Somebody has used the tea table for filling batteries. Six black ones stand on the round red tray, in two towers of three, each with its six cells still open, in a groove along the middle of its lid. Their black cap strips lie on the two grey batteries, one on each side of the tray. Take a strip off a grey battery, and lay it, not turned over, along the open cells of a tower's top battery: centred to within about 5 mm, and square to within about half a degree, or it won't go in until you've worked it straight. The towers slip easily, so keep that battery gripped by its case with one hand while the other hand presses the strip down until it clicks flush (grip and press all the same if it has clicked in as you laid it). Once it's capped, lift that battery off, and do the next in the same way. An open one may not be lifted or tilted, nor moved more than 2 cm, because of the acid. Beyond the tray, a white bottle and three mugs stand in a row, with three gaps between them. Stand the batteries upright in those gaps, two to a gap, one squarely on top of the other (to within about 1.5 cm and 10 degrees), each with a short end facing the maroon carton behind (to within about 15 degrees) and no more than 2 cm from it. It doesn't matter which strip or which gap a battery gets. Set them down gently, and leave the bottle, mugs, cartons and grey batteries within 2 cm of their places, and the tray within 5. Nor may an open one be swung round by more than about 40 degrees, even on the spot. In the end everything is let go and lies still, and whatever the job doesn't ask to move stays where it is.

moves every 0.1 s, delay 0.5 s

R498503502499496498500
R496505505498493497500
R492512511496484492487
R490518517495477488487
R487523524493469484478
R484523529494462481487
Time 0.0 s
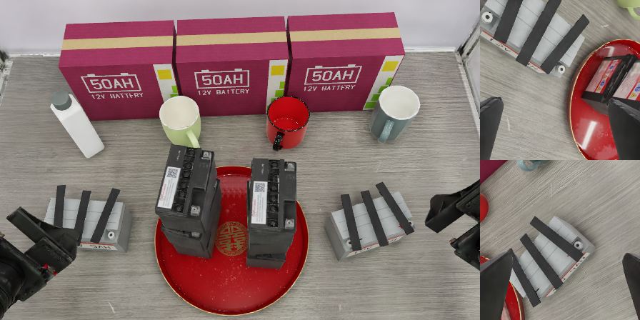C564 R583657307522549584583536457087 L428667297496561579579453540087

R481521533495458480479
R480521534496455479487
R480520532497456480481
R481520531498457481489
R483519526501462484487
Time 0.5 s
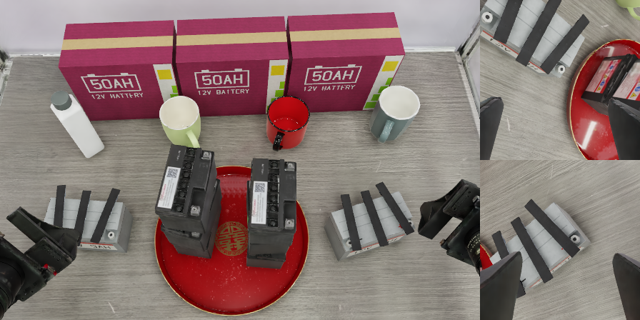C564 R579666310507557582594523475062 L428667297496561579579453540087

R485518523503468486493
R488511518506477491495
R491511513507484494500
R494507508506491497500
R495502507505494498500
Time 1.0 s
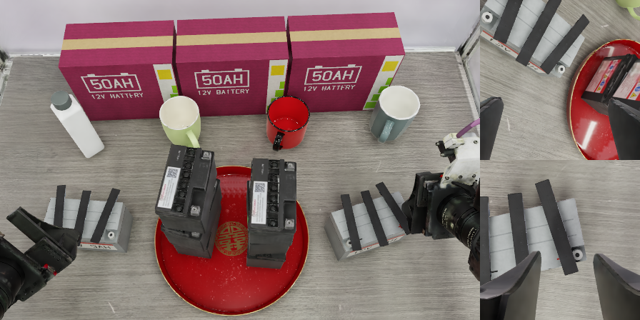C564 R574680319483570569598504519039 L428667297496561579579453540087

R496496507505495499500
R496495507505496500500
R496496506504496500500
R496496505503497500500
R497497504502497500500
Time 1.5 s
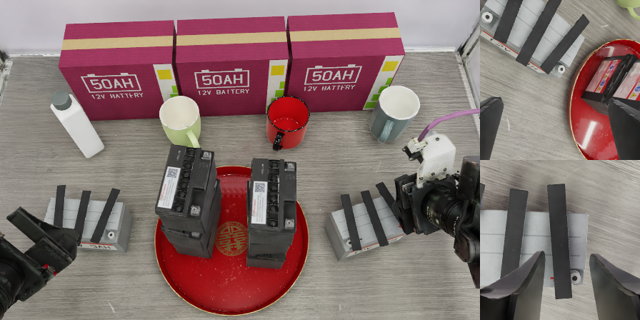C564 R572685322477571567593496536035 L428667297496561579579453540087

R497499502
R498500501
hold
hold
hold
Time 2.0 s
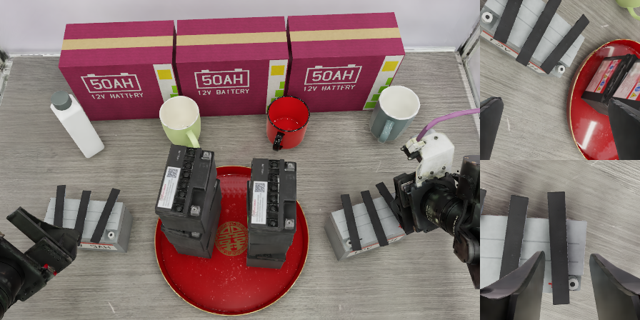C564 R571684323476569569592495538035 L428667297496561579579453540087

hold
R499508499497500500500
R497515499494499501500
R497522499491499501500
R498525499490499501500
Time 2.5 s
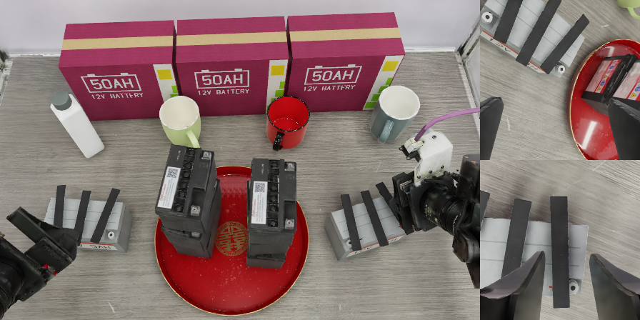C564 R570685323474569568592495540035 L428667297496561579579453540087

R499522499491500501500
R500518499492500500500
R500511499495500500500
R500505500
R500500500500500500500
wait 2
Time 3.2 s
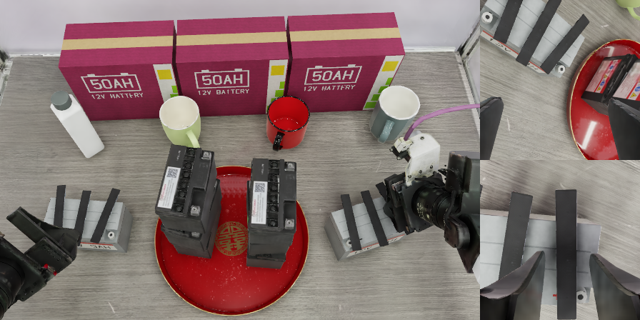C564 R570693323473576559591500541035 L428667297496561579579453540087

hold
R500502499
R500504499498500500500
R500504499498500500465
R501504499498500500465
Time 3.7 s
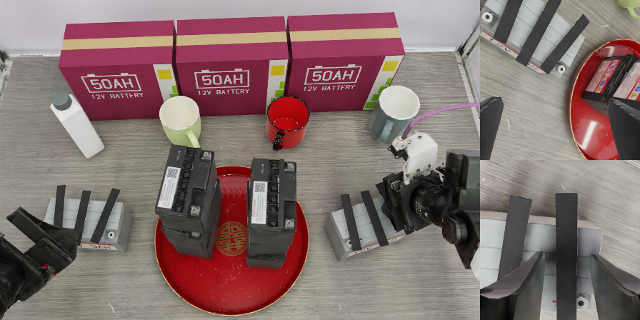C564 R569693324473575560591501541035 L428667297496561579579453540087

R501504498498500500477
R501504497497501500485
R501504497497501500485
R501504497497501500485
R501494497
R501485497
R494465496498503500490
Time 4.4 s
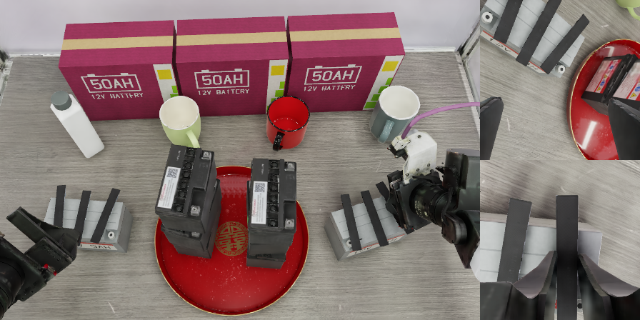C564 R569693324472575560591500542015 L428667297496561579579453540087

R487445497500505500490
R471431496502509501490
R461425492502514501490
R453428487500520502490
R452431485499525502490
R454435486498530502490
R456439488498532502490
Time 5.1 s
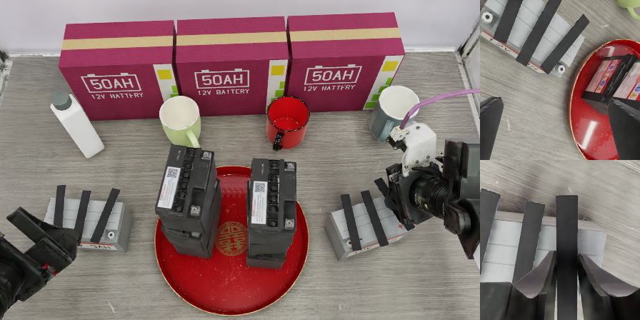C564 R564682325472576559591501542015 L428667297496561579579453540087

R457444489498534501490
R457446490500535501490
R461458490501534500490
R465469491501532499490
R482493492501528497490
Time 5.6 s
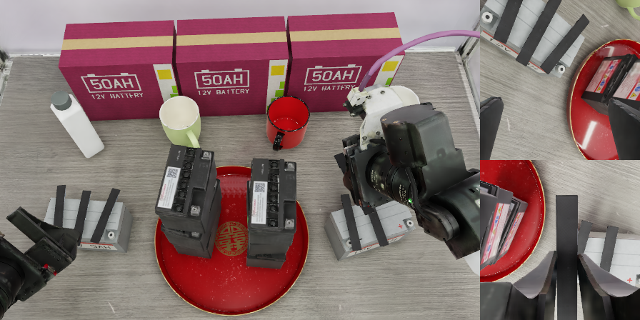C564 R537654321475574563594504533015 L428667297496561579579453540087

R494508495502523497490
R510517496503518496490
R516515500504513497490
R515506503505510499490
R512494505507507501490
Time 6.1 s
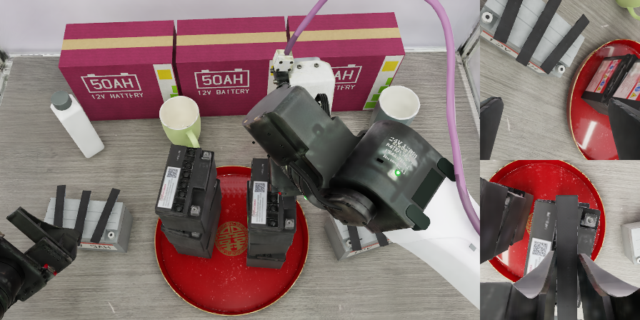C564 R509640317490575565599508507015 L428667297496561579579453540087

R508484504508506505490
R507484504507505504490
R508485503507505503490
R508486503506504503490
R508486503506504502490
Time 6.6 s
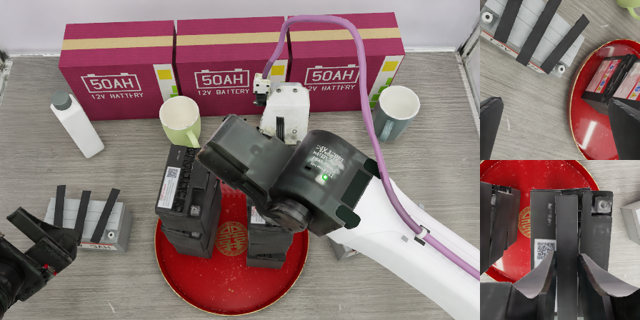C564 R511649316501577564600501497015 L428667297496561579579453540087

R507489502505503501490
R505494502503502500490
R502500502
R500503501
R499503500
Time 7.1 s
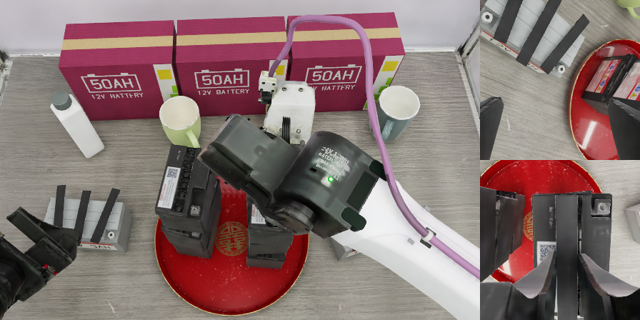C564 R512646316500575566600505495015 L428667297496561579579453540087

R499503500
R499502500
R499503500
R499502500
R499502500
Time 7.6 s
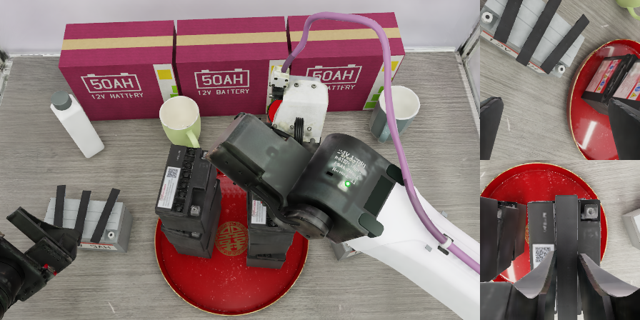C564 R513644317501573569600506493015 L428667297496561579579453540087

R499502500
R499502500
R497503498
R496503496499498499490
R496503496
R496503497
R498507498498499498490
R498511499498499497490
R498516499497499495490
R498519499496499494490
R497518500496499495490
R497517500496499495490
R498513499497499496490
R499509499498499497490
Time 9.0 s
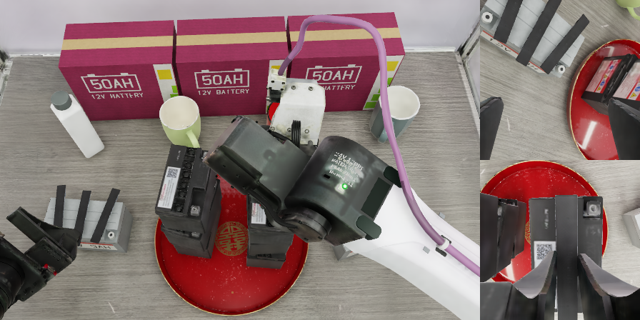C564 R513645316502573568600504493015 L428667297496561579579453540087

R500508499498500497490
R500506499
R500505499
R500504500
R500504500499500499517
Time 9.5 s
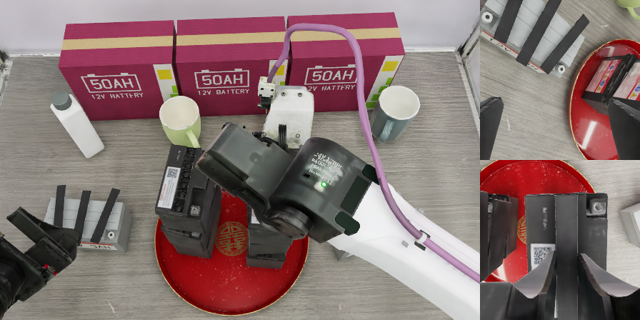C564 R512650316504575566600500494015 L428667297496561579579453540087

R500503500499500499517
R500503499499500499516
R500503499
R500503499
R500503499
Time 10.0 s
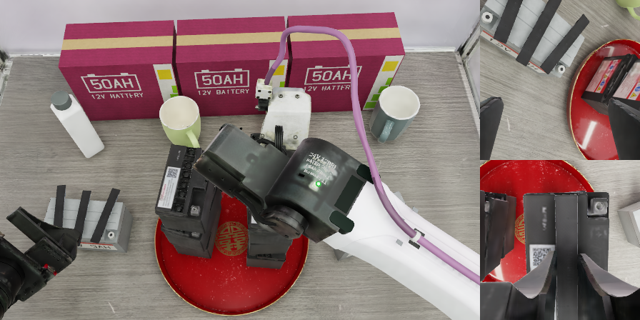C564 R512650316505575566600499494016 L428667297496561579579453540087

R500503499
R500494499501500502500
R500484499502499505500
R500485497502499505540
R499486495502498504540
R499486493502498504540
R499487491502497504517
R500487490502497504512
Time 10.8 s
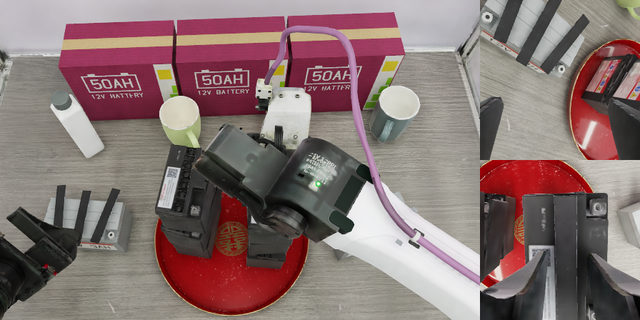C564 R512650316505575566600499494036 L428667297496561579579453540087

R501487490502497504500
R502487490502498504500
R502486490502497504500
R503493491501498502500
R504501492499498500500
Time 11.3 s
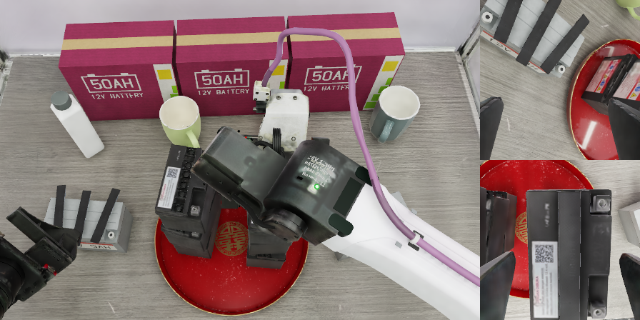C564 R511650315504575566600499495085 L428667297496561579579453540087

R504510492498498497500
R503516493498498495500
R501514493504498497500 L508494501501504502500
R499511494510497499500 L516489503501509503500
R498504496519497503500 L533476506502518506488
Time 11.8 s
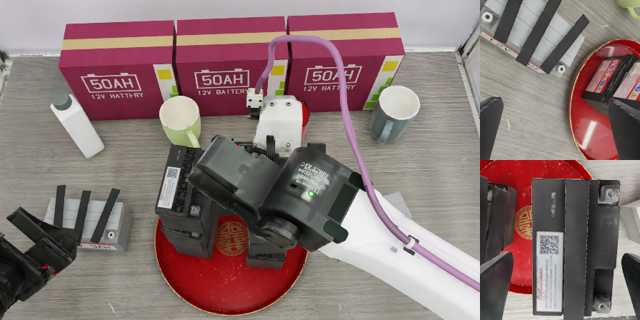C564 R511653313505576564600495497085 L428667297496561579579453540087

R498490500527497508500 L543462510504523508488
R497478503533497512500 L552450513507527511481
R496474506535497514500 L554447514508528511489
R496476507536498513500 L554450515508528512483
R496478507536498512500 L555452515508530513490
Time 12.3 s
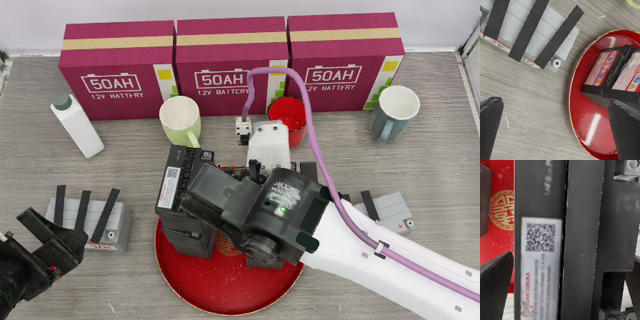C564 R512666308511575565599483503085 L435665298507562578586457527080

R496477506534498511500 L559456515509532513483
R497475506532499511500 L564460513509535514489
R497472506530500511500 L567467512509537514483
R498472506528500512500 L570468511509539512489
R498471505524501512500 L572474510508541512483
